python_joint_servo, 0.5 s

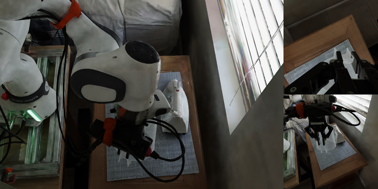R joints -11 -15 -21 -156 -35 137 -67, 300 -246 279, -17 -25 -95, -88 47 3, 21. Camera 331 -498 1036, 3 49 -87, 100 -7 0
arm.servo_j([-0.192, -0.265, -0.375, -2.721, -0.604, 2.394, -1.161])
arm.gripper.move(0.021)

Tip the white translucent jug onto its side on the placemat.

arm.servo_j([-0.089, -0.325, 0.101, -2.646, -0.582, 1.789, -0.637])
arm.gripper.move(0.000)
